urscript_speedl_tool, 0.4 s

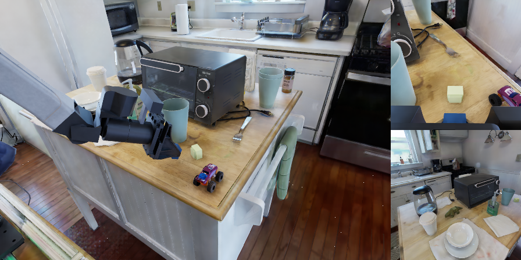R -78 377 480, 80 45 39, 44 0 -90, 29. Camera 423, -3 54 84, 100 5 0

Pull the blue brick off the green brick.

speedl(in_tool([-0.019, -0.007, -0.021, -0.04, -0.36, 0.07]), a=5)
rq_move(204)
